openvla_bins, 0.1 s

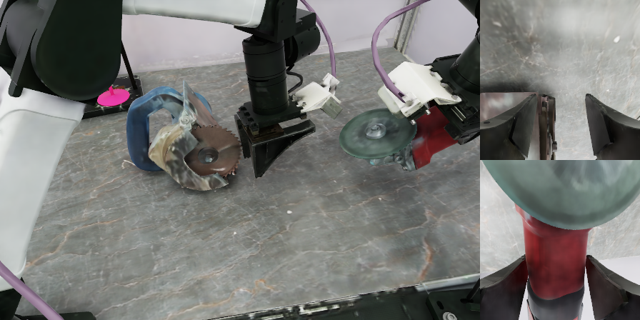R 303 -57 474, -11 55 83, -34 -80 49, 62. L 29 -3 559, 17 80 58, 25 53 -81, 57. Camera 441, -4 -73 -68

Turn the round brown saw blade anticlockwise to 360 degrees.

128 128 128 128 128 128 61 128 128 128 128 128 128 163
